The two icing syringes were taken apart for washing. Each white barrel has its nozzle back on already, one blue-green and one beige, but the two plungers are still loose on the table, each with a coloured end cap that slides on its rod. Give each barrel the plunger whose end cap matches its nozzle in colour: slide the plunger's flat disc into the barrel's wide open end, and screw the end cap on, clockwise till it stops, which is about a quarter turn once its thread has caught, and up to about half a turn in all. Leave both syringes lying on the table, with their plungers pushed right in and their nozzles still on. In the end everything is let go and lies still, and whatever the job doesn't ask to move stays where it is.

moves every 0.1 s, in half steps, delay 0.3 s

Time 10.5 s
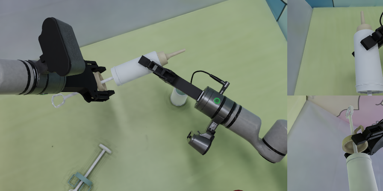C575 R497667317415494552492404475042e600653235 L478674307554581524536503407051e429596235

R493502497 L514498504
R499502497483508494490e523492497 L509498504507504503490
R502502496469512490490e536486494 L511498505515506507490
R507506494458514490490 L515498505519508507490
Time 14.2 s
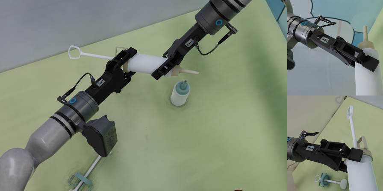C575 R506675313437565457518566573042e573622299 L492674320560529574501593462052e436642206

R503502497 L483486459
R513502495 L451486462
R522500495 L432482471
R534500493 L414480496
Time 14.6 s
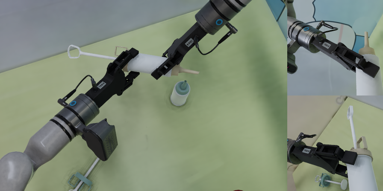C575 R506674313437565457517566573042e573622299 L493672317562528574502593463061e435641204

R538498493 L406484514
R542498495 L402480526
R542498495 L409478526
R535498496 L431488535
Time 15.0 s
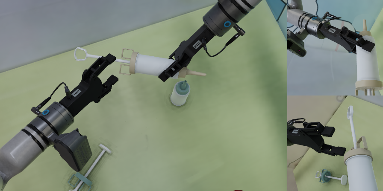C575 R511674312437565457517566573042e577625298 L478668314561528574502593463061e430638199

R526498496 L455494541
R513498500 L489504548
R504500500 L511510553
R495500502 L536508536
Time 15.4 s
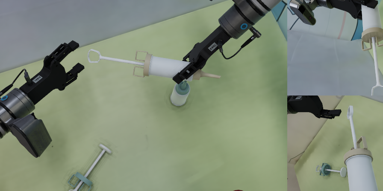C575 R518674311437564457517566573042e581627297 L461666320560529574502593462061e428633208

R488500503e505492504 L543502522
R480502504e499490506 L547502504
R480498511 L549500494
R476500509 L552498488
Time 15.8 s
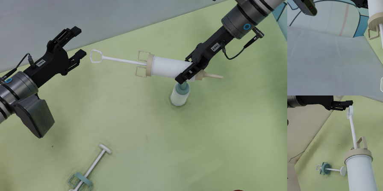C575 R518674310437564456517566573042e582627297 L463667329561529574502593463061e431632218

R476500509 L549500489
R479502508 L542500491
R481502507 L533500491
R486500507 L520500494
